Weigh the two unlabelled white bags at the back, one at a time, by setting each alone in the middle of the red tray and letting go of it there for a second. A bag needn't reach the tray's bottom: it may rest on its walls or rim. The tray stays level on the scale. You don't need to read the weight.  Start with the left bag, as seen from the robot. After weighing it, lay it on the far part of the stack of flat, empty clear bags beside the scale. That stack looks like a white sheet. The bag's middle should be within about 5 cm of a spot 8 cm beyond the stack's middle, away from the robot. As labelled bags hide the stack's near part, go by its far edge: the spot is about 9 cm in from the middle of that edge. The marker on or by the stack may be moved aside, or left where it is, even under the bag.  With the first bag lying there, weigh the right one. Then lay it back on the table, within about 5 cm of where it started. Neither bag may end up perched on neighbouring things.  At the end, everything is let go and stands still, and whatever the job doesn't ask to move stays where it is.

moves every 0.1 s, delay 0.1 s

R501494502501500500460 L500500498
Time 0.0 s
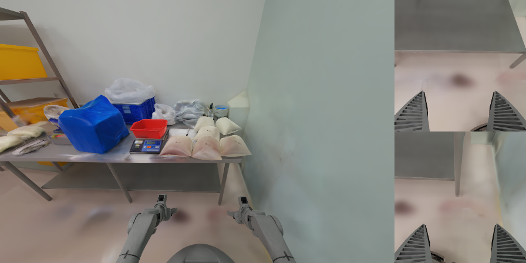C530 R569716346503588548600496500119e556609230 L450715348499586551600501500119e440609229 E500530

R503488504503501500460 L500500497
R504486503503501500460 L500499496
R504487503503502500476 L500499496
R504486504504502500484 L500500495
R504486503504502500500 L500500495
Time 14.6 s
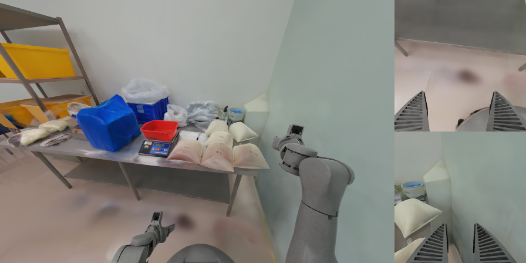C530 R619591383551534579584501445049e557610261 L449717326499586551600501501119e440606209 E500530

B521493516
B521493515
B521493515
B521493515
B521492515
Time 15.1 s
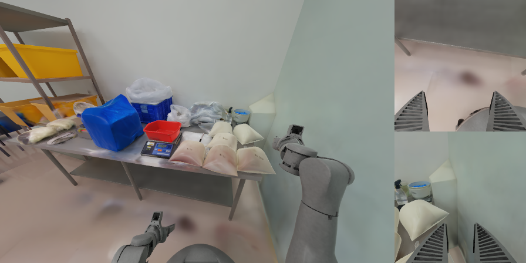C530 R619590386552534578583501444049e555609264 L448716331499586551600501500119e437605214 E500530

B521492516
B521492515
B521492515
B521493515
B521493515
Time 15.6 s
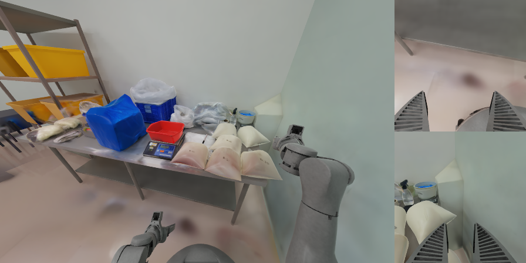C530 R624589380552534578583501445049e561609258 L453716324499586551600501500119e443604207 E500530

B521493516
B521492515
B521492515
B521492515
B521492515
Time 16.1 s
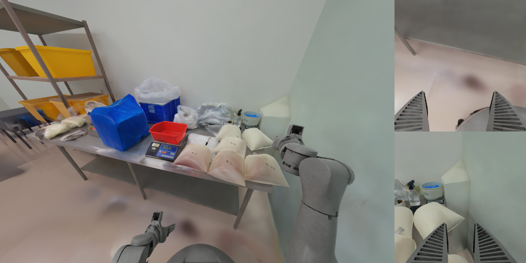C530 R621587382552534578583501444049e557606261 L450713327499586551600501499119e439602210 E500530

B521493515
B521493515
B521493515
B521493515
B521493515
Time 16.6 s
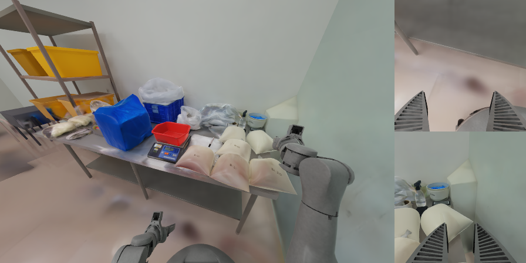C531 R620588381552534578583501444049e556608259 L449715326499586551600501500119e438603209 E500530

B521493515
B521493515
B521493515
B521493515
B521494516
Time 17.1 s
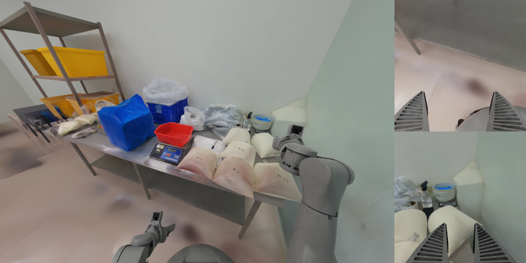C531 R623589382552534578583501444049e558609260 L451716327500586551600501499119e440604210 E500530

B521494515
B521494515
B521495515
B521495515
B521495515
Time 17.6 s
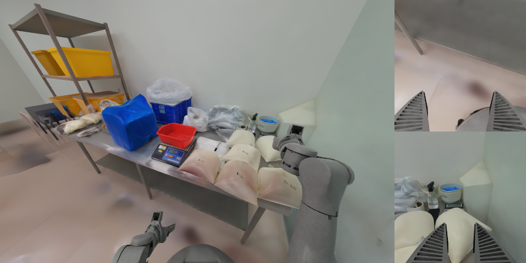C530 R618587383552534578583501444049e554607261 L447714328499586551600501500119e436602211 E500530

B522496515
B522496515
B522496515
B522496515
B522496515
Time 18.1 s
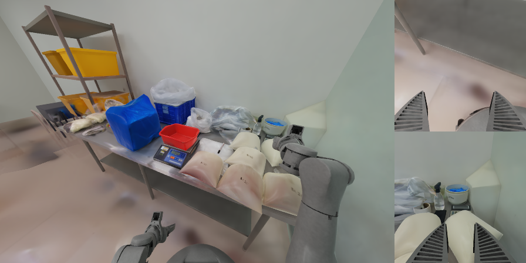C530 R618587382552534578583501444049e553607260 L447714327500586551600501499119e436602210 E500530

B522496515
B522497516
B522497515
B522497515
B522496515
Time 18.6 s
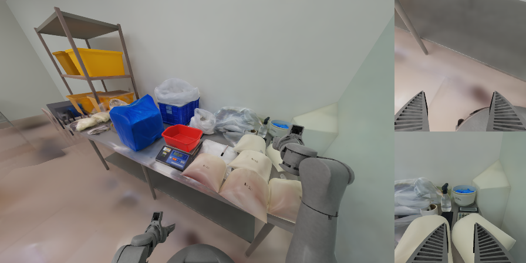C530 R619587382552534578583501444049e554607261 L447714328500586551600501499119e436602211 E500530

B522496515
B522496516
B522496516
B522496515
B522496515
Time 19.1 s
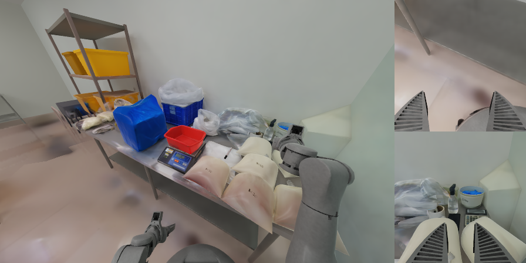C530 R619589387551534579583501445049e556609265 L448716330499586551600501500119e438605213 E500530

B522496515
B523496515
B523496515
B523496515
B522496515
